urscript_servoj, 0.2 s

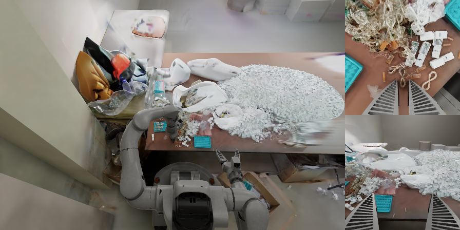R joints -144 5 8 -167 4 -25 7, 349 -260 198, 92 0 -39, 0 -100 -1, 119. L joints -30 14 130 -73 -112 59 -2, 506 96 19, -1 0 -100, -76 -65 1, 21. Camera -131 50 1296, 57 3 -82, 2 -100 -3
servoj([-2.5195, 0.0842, 0.1422, -2.9115, 0.0706, -0.4347, 0.1217]) # right
rq_move(3) # right
servoj([-0.5276, 0.2410, 2.2681, -1.2666, -1.9586, 1.0282, -0.0294]) # left
rq_move(211) # left

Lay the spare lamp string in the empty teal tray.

rq_move(1) # right
servoj([-0.5185, 0.2406, 2.2728, -1.2648, -1.9513, 1.0191, -0.0296]) # left
rq_move(210) # left
